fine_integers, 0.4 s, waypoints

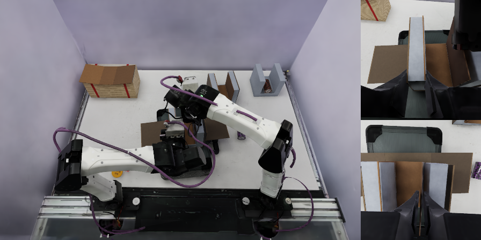R 272 -6 233, 62 0 -79, 10 -99 8, 9. L 204 63 215, 96 7 -26, 7 -100 1, 27. Camera -203 21 949, 54 2 -84, 0 -100 -2
27230,-631,23344,29255,1816,10144,884,20418,6346,21472,-24620,-1016,-18932,2699

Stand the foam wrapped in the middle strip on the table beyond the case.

27721,-483,27178,29316,1381,11428,2323,20419,6342,21474,-24621,-1018,-18933,2038
